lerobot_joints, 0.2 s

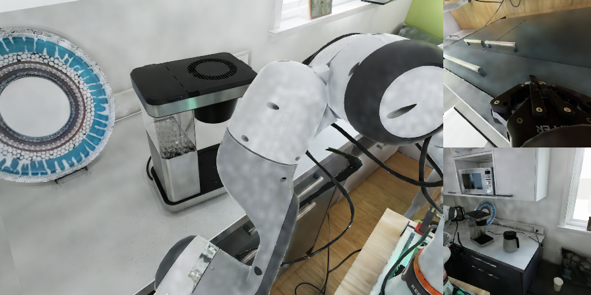R joints 23 39 25 -121 -68 114 111, 418 253 83, 35 -60 -72, 30 80 -52, 1. Camera 127 490 810, 54 -54 -64, -71 -70 0
{"j1.pos": 23.2, "j2.pos": 38.7, "j3.pos": 25.0, "j4.pos": -121.2, "j5.pos": -68.4, "j6.pos": 114.3, "j7.pos": 111.0, "grip.pos": 1}

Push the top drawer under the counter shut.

{"j1.pos": 24.4, "j2.pos": 39.6, "j3.pos": 23.7, "j4.pos": -120.3, "j5.pos": -71.6, "j6.pos": 114.6, "j7.pos": 113.0, "grip.pos": 0}
